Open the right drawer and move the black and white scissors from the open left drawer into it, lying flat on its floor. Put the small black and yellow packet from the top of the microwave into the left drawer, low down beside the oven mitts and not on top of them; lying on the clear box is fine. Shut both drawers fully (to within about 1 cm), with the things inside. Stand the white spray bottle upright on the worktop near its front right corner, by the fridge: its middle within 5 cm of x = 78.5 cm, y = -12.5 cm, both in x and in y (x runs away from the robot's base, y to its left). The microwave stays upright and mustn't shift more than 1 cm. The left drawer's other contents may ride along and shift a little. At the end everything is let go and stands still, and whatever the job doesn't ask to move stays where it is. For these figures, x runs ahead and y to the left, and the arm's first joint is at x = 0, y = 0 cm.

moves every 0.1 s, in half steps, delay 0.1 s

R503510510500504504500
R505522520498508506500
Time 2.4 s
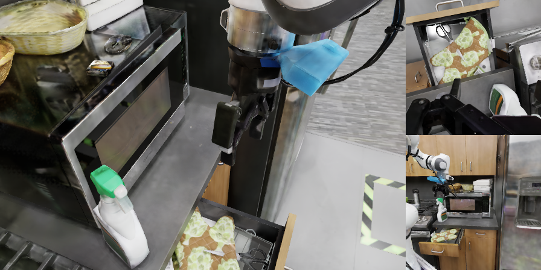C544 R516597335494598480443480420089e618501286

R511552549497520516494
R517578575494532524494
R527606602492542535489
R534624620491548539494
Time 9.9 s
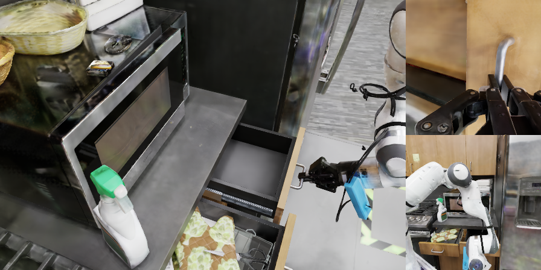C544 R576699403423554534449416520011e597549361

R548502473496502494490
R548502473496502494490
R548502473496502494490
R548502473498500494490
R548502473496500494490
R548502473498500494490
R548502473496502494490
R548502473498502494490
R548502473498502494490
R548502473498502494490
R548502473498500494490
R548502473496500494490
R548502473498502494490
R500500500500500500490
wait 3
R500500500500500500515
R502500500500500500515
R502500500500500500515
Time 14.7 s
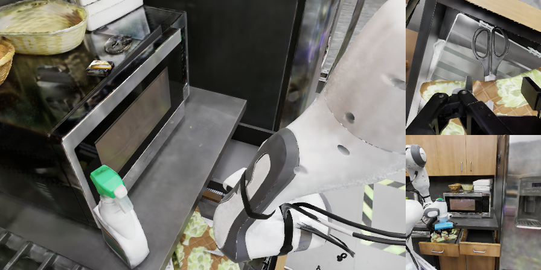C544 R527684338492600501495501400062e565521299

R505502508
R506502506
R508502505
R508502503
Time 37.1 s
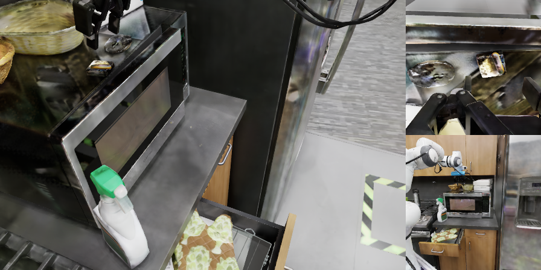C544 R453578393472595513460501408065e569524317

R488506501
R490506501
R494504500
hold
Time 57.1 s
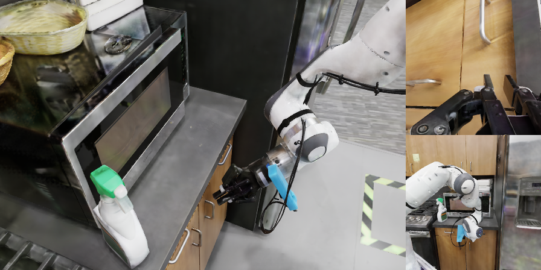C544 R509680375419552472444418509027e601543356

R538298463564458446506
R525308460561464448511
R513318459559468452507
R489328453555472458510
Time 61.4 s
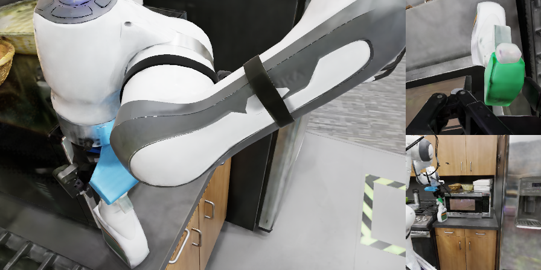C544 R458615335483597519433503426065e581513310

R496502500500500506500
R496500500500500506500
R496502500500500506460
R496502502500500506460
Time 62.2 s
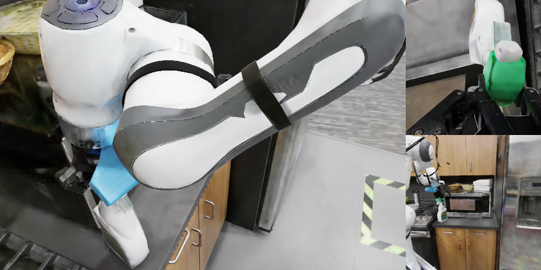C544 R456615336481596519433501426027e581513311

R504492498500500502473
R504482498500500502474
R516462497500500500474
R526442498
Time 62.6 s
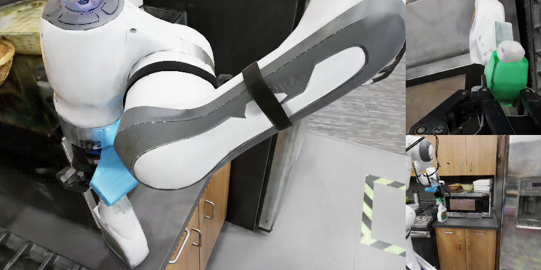C544 R456615336481596519433501426026e581513310

R526442498
R524442500
R518448505
R514456505
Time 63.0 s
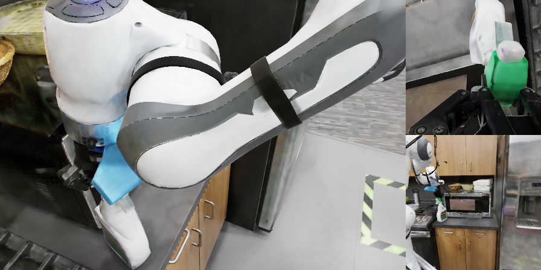C544 R458613335481596519432501427026e583512309

R512460505
R510462503
R510464503
R506472500
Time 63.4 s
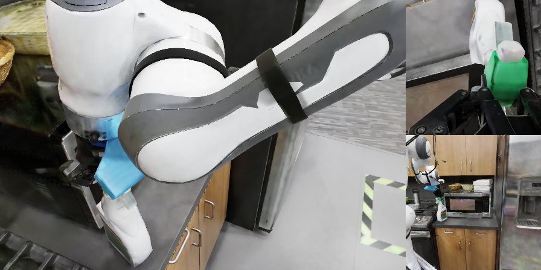C544 R459610336481596519432501426026e584511308

R502484498
R500496496
R498506498
R496508500
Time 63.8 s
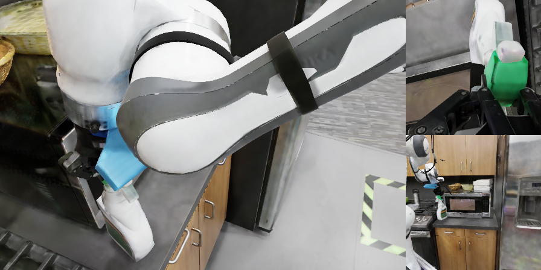C544 R460607335481596519433502426026e586509306

R496508502
R494506500
R494506500
R492504499
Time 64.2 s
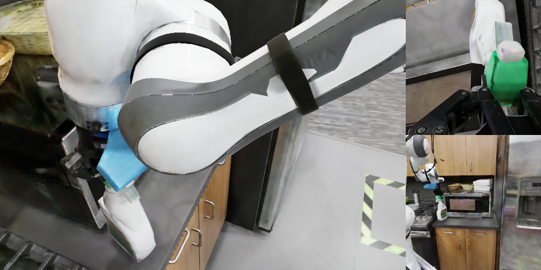C544 R461607336481596519433502426026e586510306

R492502501
R492500501
R492498501
R492498501
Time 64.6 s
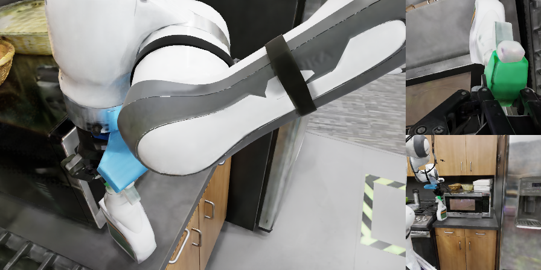C544 R460608335481596519433502426026e585510307

R492498501
R499498514
R508498528
R530498562500504502490
R551498595500506502490
R570498622502510502490
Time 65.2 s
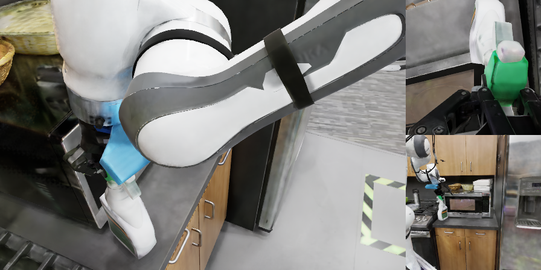C544 R462608341481596518432501427026e586510308

R586496639502510500490
R598494640504512500490
R601492635504512500490
R599490630504512500490
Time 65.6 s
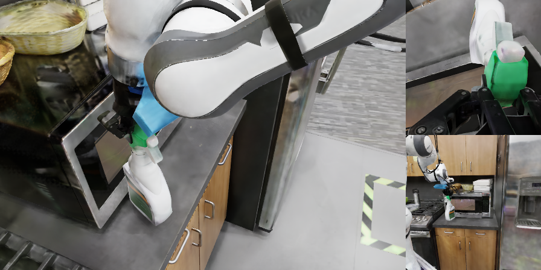C544 R472608364482596519428500430026e589509311

R599492628504510500490
R595492626502510500490
R591494628502510502490
R585494631502510502490
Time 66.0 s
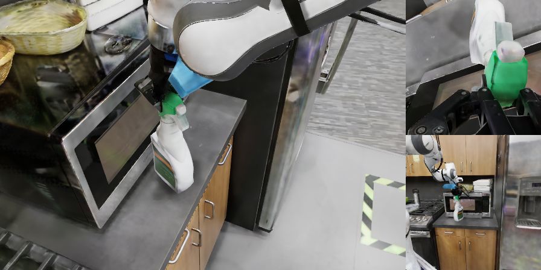C544 R486608387483596521424501435026e593509314

R577494633502510502490
R567496638502510500490
R558500642500510502490
R552504645498510502490
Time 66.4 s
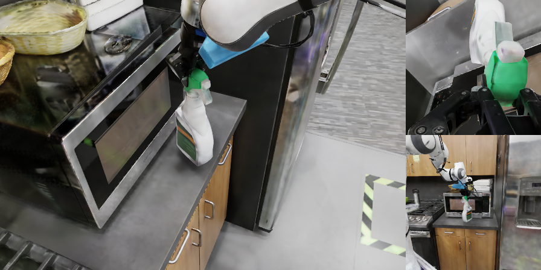C544 R496607405484596523421502439026e595510319

R550508647498508500490
R550508649498508500490
R550508649496508498490
R550508649496510498490
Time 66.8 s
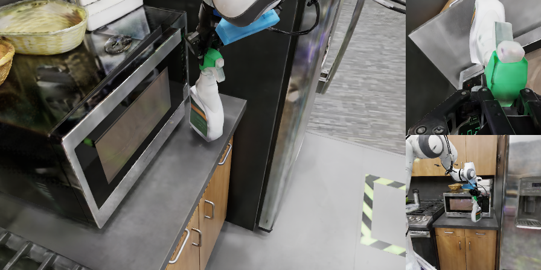C544 R507607430485596525418502443026e594516329

R548506649496510498490
R539514638496508498490
R532520624496506500490
R516534591
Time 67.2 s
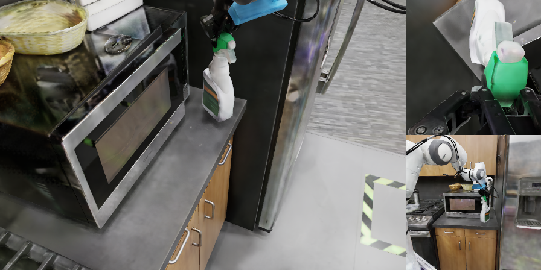C544 R514609450486596526415502447026e593523339

R504544562
R496542530
R493536513
R492520503
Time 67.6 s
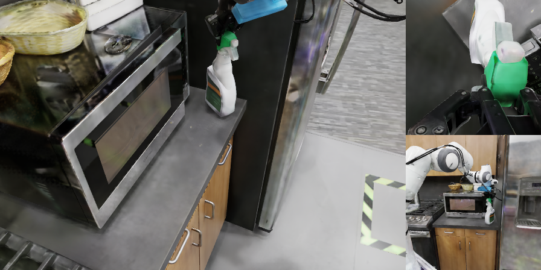C544 R515615456485596524415500447026e593528345

R494506500
R494500498
R496502498
R496502496
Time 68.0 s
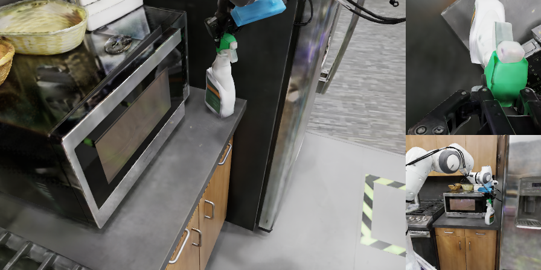C544 R515615456485596524415500447026e592529345

R496502498
R500502498
hold
hold
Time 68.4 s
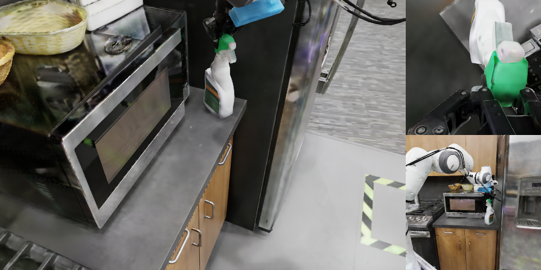C544 R514615456486596524415501447026e591529345

R504500500
hold
hold
hold
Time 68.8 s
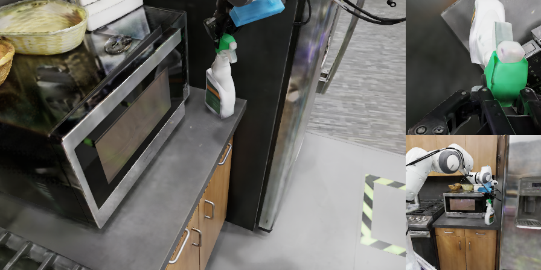C544 R515615456486596524415501447026e591529345

hold
R500500500500500500530
R500500500500500500530
R500498500500500500530
R502506494498500498522
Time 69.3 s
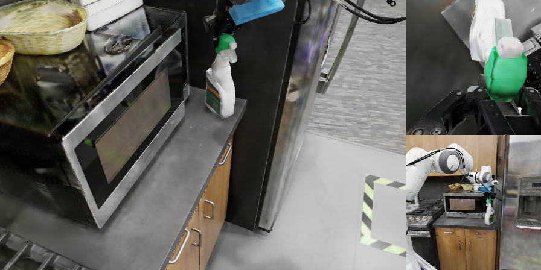C544 R514613458485596525415501447042e591529345

R505520488496500496513
R505522488
R507506487
R509490489
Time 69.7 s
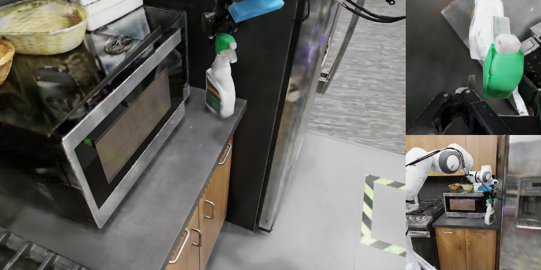C544 R514614456486596524415501447056e591529345

R513454483
R516420477
R529396458
R538388441
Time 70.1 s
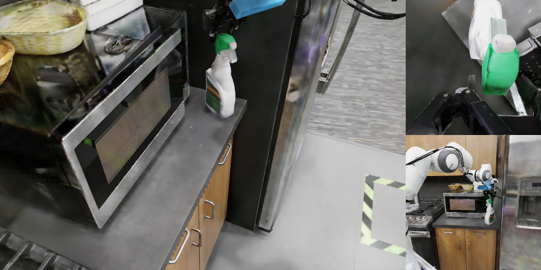C544 R515605454486596524415501447056e593525341

R553400418
R565418399
R564444405
R557464418
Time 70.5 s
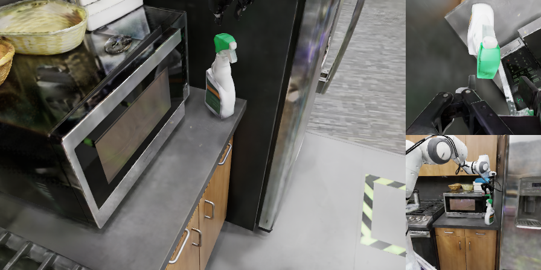C544 R519592446486596524415501447056e596518333

R542484441
R530498462
R520504477
R515506487
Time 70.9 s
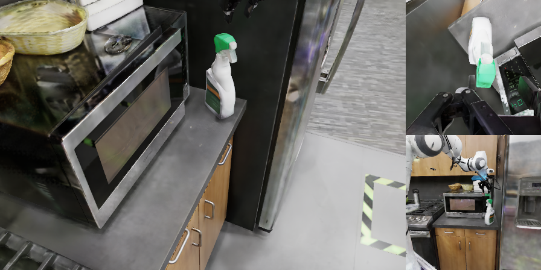C544 R523590440487596523415501447056e599512327

R511504491
R508500495
R502496498
R498496500
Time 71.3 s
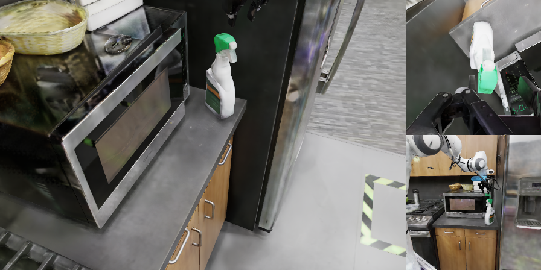C544 R525590439487596523415501447056e600512326

R496496500
hold
hold
hold
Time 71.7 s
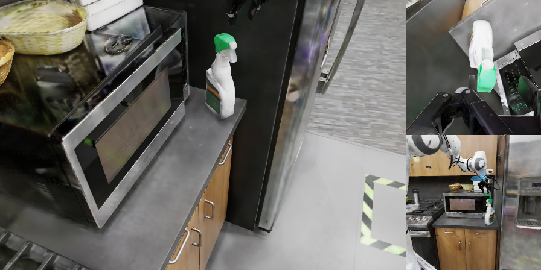C544 R525590438487596524415501447056e600511325

hold
hold
hold
hold
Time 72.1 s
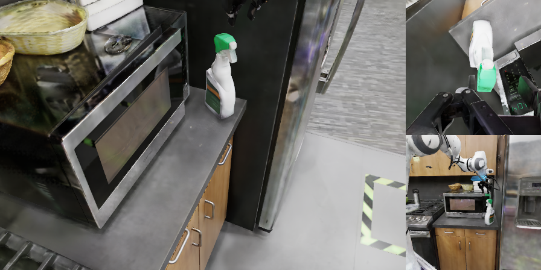C544 R525590438487596524415501447056e600511325

hold
hold
hold
hold
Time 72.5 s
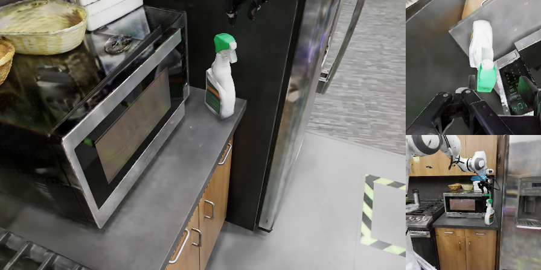C544 R525590438487596524415501447056e600511325

hold
hold
hold
hold
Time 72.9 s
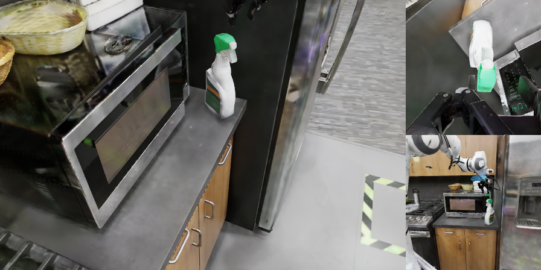C544 R525590438487596524415501447056e600511325

done
